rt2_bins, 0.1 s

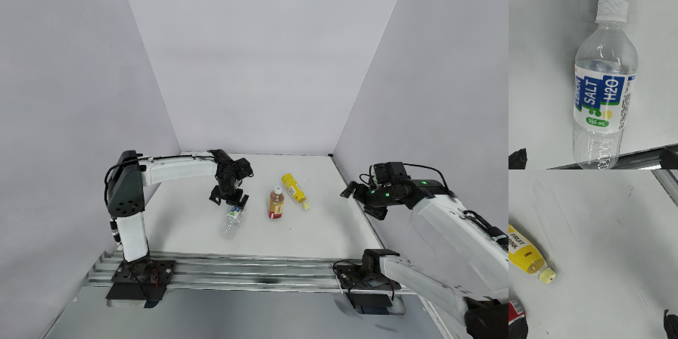R 212 -386 179, 50 5 -86, -49 -81 -33, 101. L 220 113 125, 5 -1 -100, -30 -95 -1, 102. Camera -174 13 676, 75 0 -66, 2 -100 1

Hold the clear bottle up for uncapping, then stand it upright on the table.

0 128 128 128 128 128 128 2 128 126 127 129 130 127 0
